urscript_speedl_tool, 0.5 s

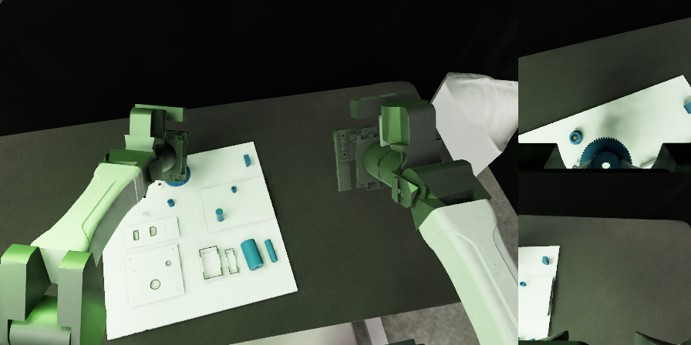R 179 606 361, -14 69 71, 98 0 19, 74. L -188 747 446, 7 76 64, 99 0 -11, 30. Camera 827, 0 86 51, 100 0 0

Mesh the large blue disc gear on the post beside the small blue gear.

speedl(in_tool([0.000, 0.000, 0.000, 0.00, 0.00, 0.00]), a=5) # right
rq_move(0) # right
speedl(in_tool([-0.031, -0.058, -0.019, 0.08, 0.06, -0.08]), a=5) # left
rq_move(255) # left
